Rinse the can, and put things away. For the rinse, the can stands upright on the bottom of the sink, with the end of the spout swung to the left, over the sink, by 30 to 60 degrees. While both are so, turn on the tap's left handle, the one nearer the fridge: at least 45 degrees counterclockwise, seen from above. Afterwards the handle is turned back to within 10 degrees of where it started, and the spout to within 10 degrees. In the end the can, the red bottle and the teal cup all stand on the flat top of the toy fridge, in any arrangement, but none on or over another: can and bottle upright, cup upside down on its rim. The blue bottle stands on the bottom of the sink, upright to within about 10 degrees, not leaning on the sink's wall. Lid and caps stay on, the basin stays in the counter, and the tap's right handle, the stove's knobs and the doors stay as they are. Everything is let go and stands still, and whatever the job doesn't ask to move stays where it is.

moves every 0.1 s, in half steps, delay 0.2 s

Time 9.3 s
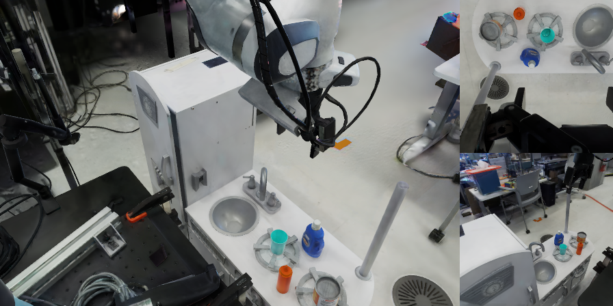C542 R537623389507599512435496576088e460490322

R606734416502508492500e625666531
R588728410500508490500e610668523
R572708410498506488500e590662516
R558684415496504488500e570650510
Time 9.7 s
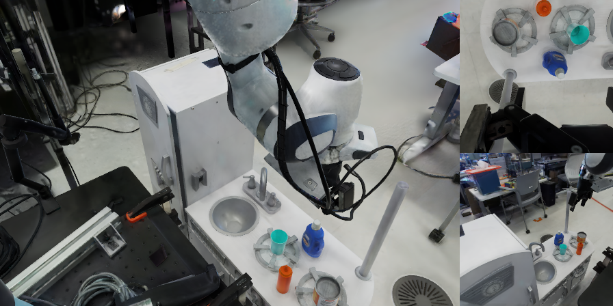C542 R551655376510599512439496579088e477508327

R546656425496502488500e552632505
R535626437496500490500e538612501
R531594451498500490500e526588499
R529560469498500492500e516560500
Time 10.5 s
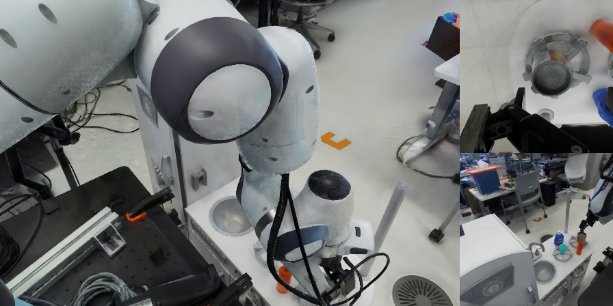C542 R556693356515599507442503581088e490538327

R516498500
R514498500
R512500500
R510502498
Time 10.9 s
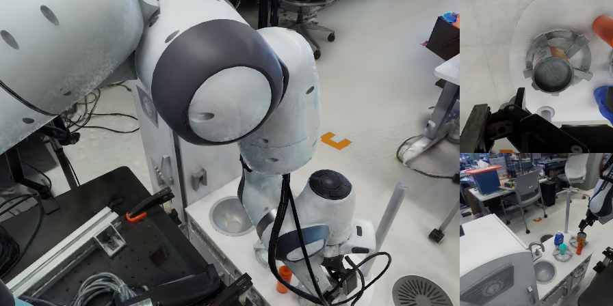C542 R557693356516598508442503581088e490538327

R506502498
R504502500
R500502500
hold
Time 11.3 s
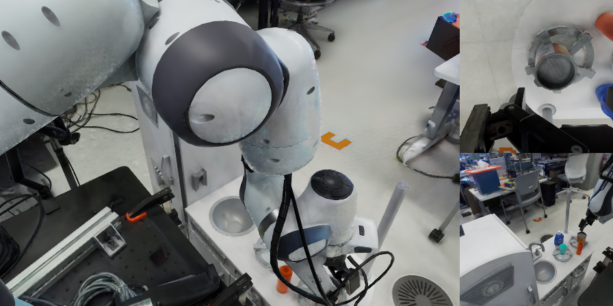C542 R559692356517598508441504581088e490538327

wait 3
R500504502500508500500
R502510502500514500500
R504524504500532500500
R506538506500546500500
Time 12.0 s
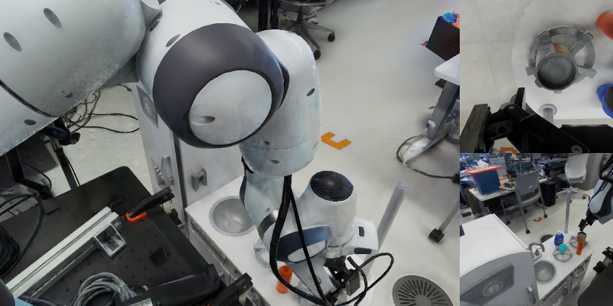C542 R559693356517598508442504581088e490539328

R508556508500552500500
R510568512500552502500
R516584510500538502500
R520596508500524502500
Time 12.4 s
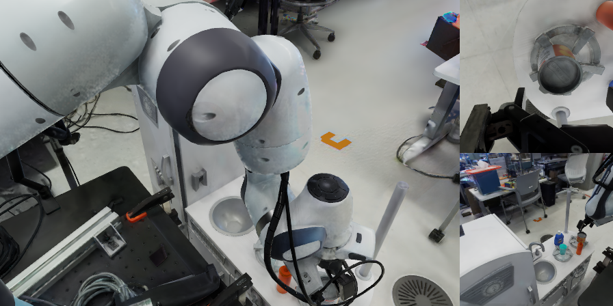C542 R559697356519598505459503591088e489544332

R520586504500514502500
R518572500500510504500
R514546500500508504500
R510524502500506504500
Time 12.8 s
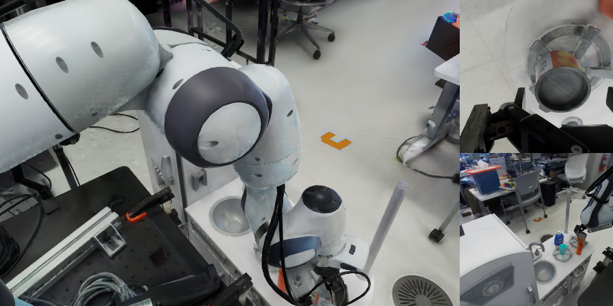C542 R561709357520598503470503595088e488555336

R508510504500506504500
R504504502500506506500
R500502500498506506500
R498502498498506506500
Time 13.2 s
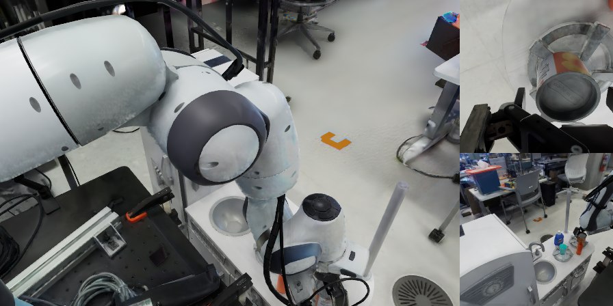C542 R563713357521598503470503595088e487561335

hold
R496502500
R496502502
R496502502
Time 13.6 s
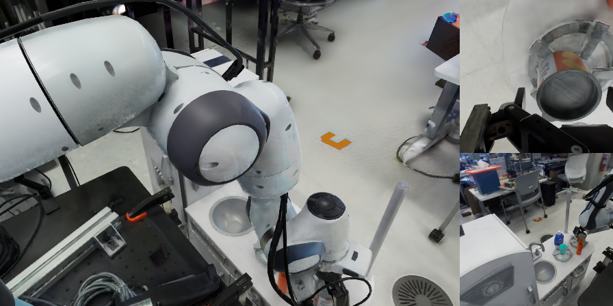C542 R563713357519598503472503596088e487561335

hold
hold
hold
hold
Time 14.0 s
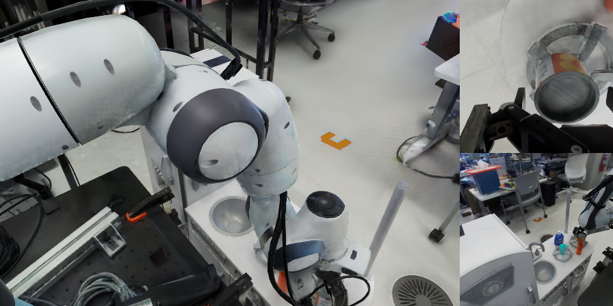C542 R562713357518598502473503596088e487561336

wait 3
R500498500502498500460
R500498500502498500460
R500498500502498500460
R500498500502498500460
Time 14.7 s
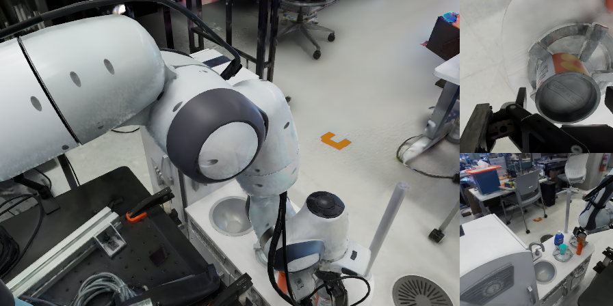C542 R562713357518598502473503596081e487561336

R500498500502498500460
R500498500502498500460
R500498500500498500460
hold
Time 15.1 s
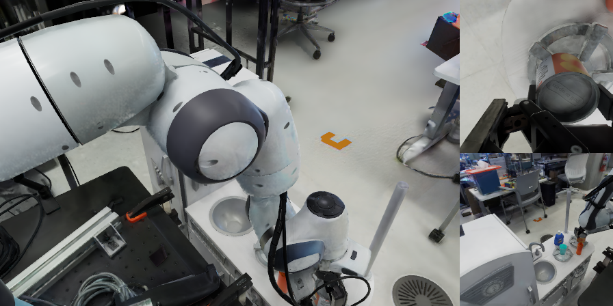C542 R562713357518598502473503596065e487561336

hold
hold
hold
R500486500
